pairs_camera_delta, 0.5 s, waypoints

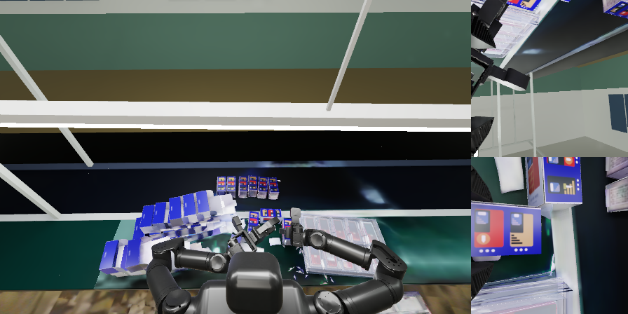R 304 421 1189, 5 25 97, 100 7 -7, 68. L 199 315 1004, 83 -34 44, 11 -67 -74, 79. Camera 1177, 0 -70 -72

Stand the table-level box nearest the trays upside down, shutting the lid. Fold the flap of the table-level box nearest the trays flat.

R: position x=-5 y=-44 z=-80 rotation rx=+0.1 ry=-0.3 rz=-0.1 grip=+1 | L: position x=+0 y=+0 z=+0 rotation rx=-0.1 ry=+0.1 rz=+0.4 grip=+1
